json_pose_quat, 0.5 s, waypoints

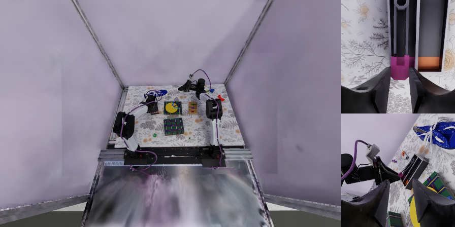R 545 -58 185, 28 96 1, 53 -15 -83, 34. L 387 207 60, 55 11 -83, 17 -99 -2, 24. Camera -169 10 958, 50 2 -86, 0 -100 -2
{"right": {"position": [0.545, -0.058, 0.185], "rotation": [0.645, -0.695, -0.106, -0.300], "gripper": 0.034}, "left": {"position": [0.387, 0.207, 0.060], "rotation": [0.034, -0.952, -0.079, -0.293], "gripper": 0.024}}

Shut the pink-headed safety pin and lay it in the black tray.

{"right": {"position": [0.545, -0.058, 0.184], "rotation": [0.645, -0.696, -0.105, -0.299]}, "left": {"position": [0.394, 0.204, 0.050], "rotation": [0.027, -0.948, -0.087, -0.306], "gripper": 0.000}}
